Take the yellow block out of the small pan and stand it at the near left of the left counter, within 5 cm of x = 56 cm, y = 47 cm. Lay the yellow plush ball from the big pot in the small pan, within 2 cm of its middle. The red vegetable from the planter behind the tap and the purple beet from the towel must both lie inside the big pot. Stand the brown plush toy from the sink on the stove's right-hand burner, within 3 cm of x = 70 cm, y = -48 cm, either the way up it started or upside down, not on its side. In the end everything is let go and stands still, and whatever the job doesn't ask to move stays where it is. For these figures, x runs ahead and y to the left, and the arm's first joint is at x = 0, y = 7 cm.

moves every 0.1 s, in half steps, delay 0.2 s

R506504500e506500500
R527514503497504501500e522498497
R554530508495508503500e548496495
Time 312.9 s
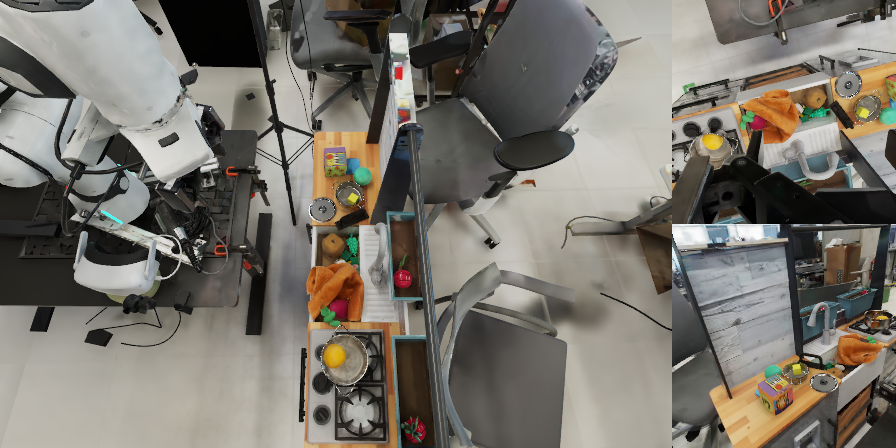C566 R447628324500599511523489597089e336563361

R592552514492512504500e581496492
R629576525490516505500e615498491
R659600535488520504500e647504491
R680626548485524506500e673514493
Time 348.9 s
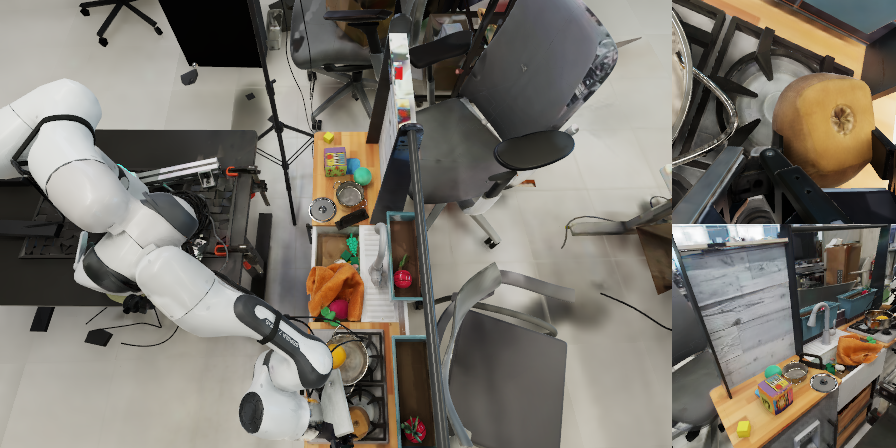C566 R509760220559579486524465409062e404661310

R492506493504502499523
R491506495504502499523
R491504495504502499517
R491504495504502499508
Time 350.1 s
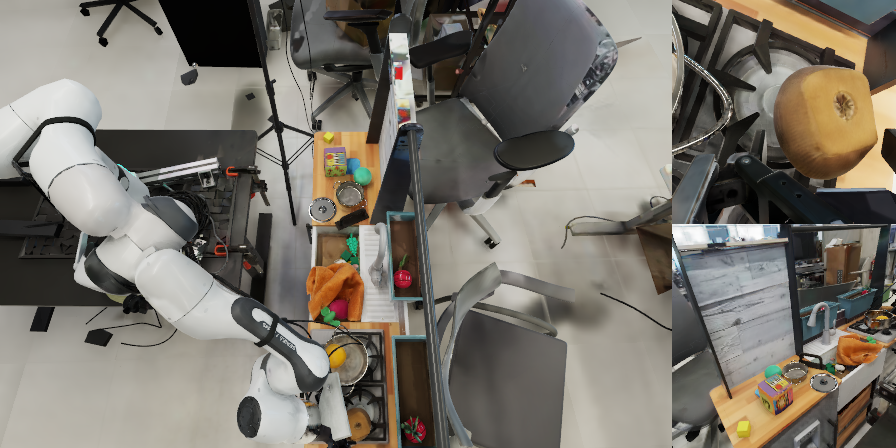C566 R508762219560579487523467408085e402664309

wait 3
R492492504
R484486509
R478476514
R473466518
R470454526496490507500
R468448533490482511500
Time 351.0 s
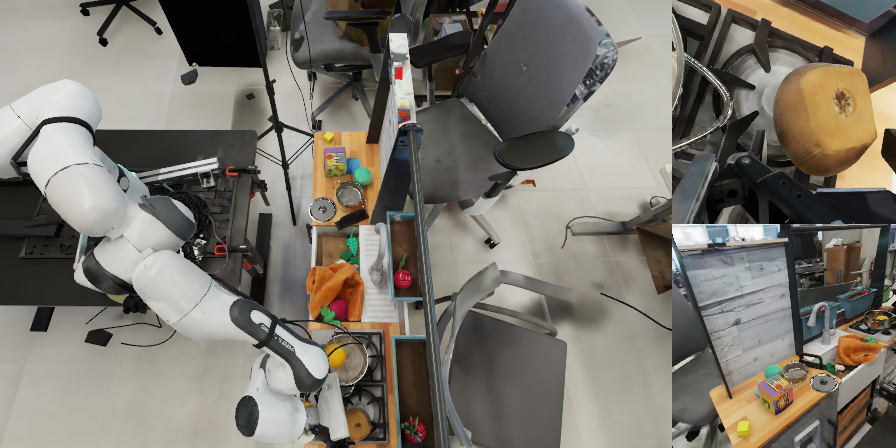C566 R507761219560579486522467408085e402661309

R468450540483472518500
R466454543480464523500
R466462543476458526500
R468468540475456530500
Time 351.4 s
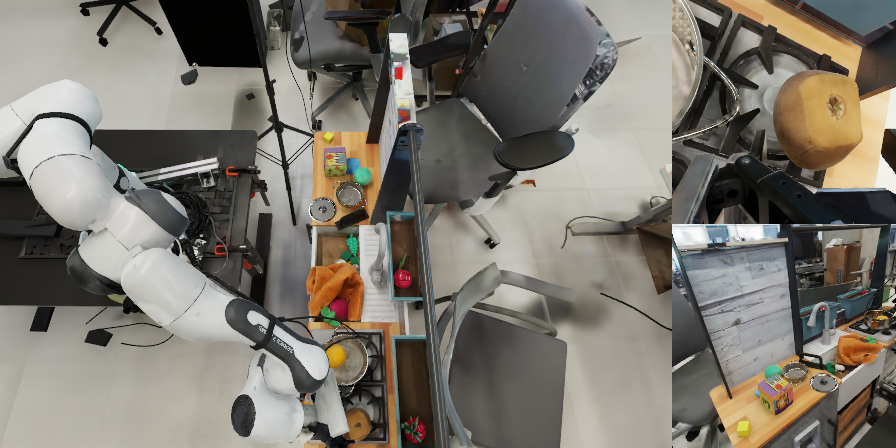C566 R506756221559580487530463412085e403651307

R466474537475454530485
R468476538475454530485
R469476536478452528487
R469476536478450528500
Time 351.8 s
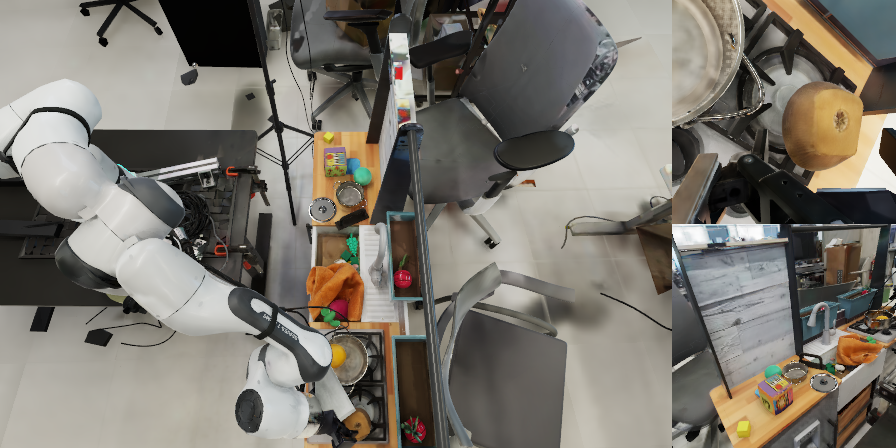C566 R506752225553584488551457425078e404643308

R469476534480450529500
R469476534480450527500
R469476534482450528500
R471478535483448526500
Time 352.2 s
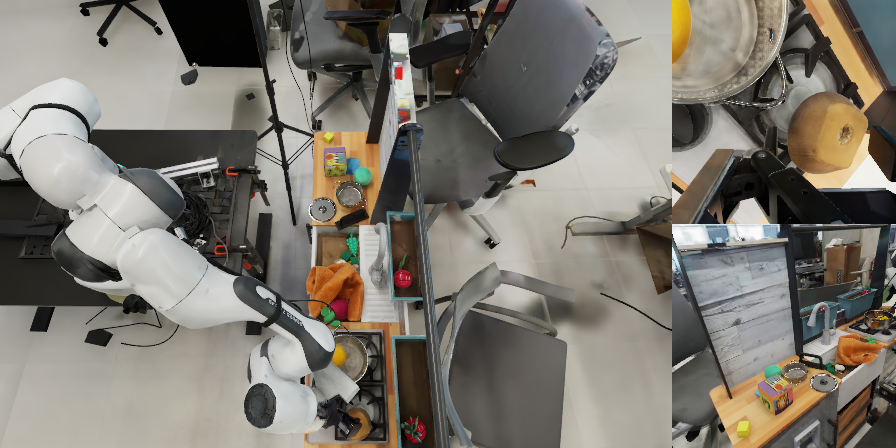C566 R506750228546588490571457444070e406639310

R471478535483448526500
R471478535483448526500
R471478535485448525500
R473478537485446525500
